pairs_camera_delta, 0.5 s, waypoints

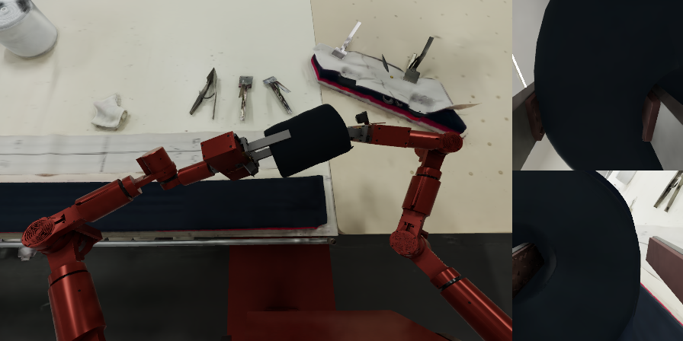R 169 -105 544, -99 -13 11, 13 -18 97, 79. L 67 -67 478, 93 -32 -17, 27 31 91, 42. Camera 716, 0 -30 -95

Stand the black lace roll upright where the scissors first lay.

R: position x=-1 y=+1 z=-1 rotation rx=+0.4 ry=-0.1 rz=-0.1 grip=-67 | L: position x=+0 y=-1 z=+0 rotation rx=+0.3 ry=-0.3 rz=-0.1 grip=-42
